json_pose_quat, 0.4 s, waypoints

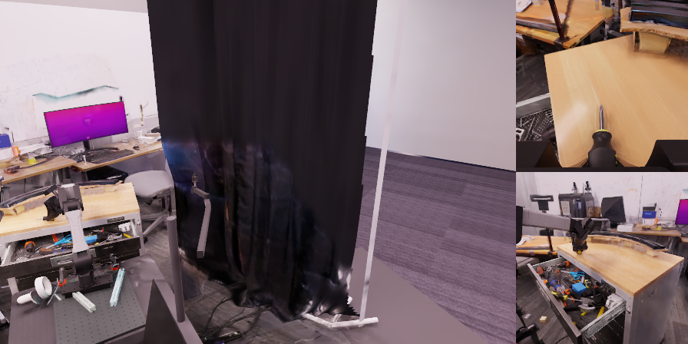R 542 182 16, 27 82 -51, 94 -33 -3, 29. Camera -1443 -194 904, 86 -37 -35, -40 -92 0
{"arm": {"position": [0.542, 0.182, 0.016], "rotation": [0.297, -0.712, -0.497, -0.399], "gripper": 0.029}}

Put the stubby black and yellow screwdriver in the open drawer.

{"arm": {"position": [0.521, 0.175, 0.058], "rotation": [0.297, -0.712, -0.496, -0.397], "gripper": 0.000}}
